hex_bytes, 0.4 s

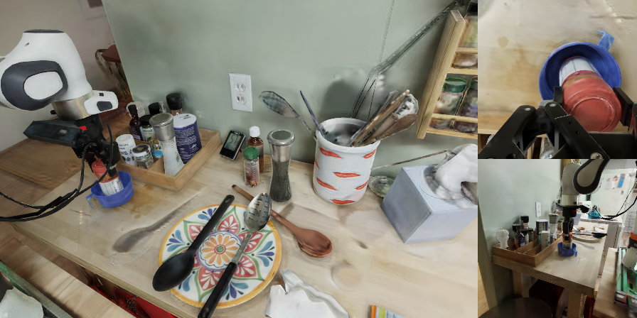R -392 430 581, -2 100 -1, -93 -2 36, 55. Camera 528, -4 58 81, 100 8 0

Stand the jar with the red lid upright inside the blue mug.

7FC8087F48248037FD172
